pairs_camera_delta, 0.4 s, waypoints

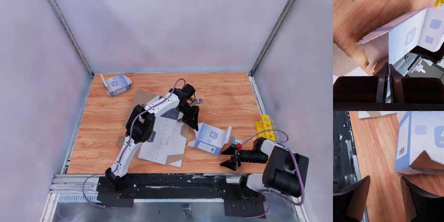R 289 242 917, -88 5 47, 30 -72 63, 61. L 164 91 971, 65 63 42, 63 -14 -76, 2. Camera 953, -2 -53 -85

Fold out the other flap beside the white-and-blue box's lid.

R: position x=+15 y=-17 z=+10 rotation rx=+2.0 ry=+2.0 rz=+2.4 grip=+15 | L: position x=+0 y=+1 z=+0 rotation rx=-0.1 ry=-0.1 rz=+0.0 grip=-2
